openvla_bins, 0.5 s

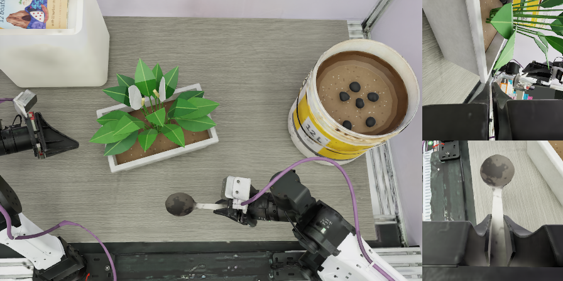R 17 150 850, -92 2 38, 13 -93 36, 15. L -340 4 934, 87 -23 43, 34 -33 -88, 0. Camera 1054, 4 -31 -95

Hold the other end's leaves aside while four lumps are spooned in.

194 73 78 124 159 177 0 128 128 128 128 128 128 0
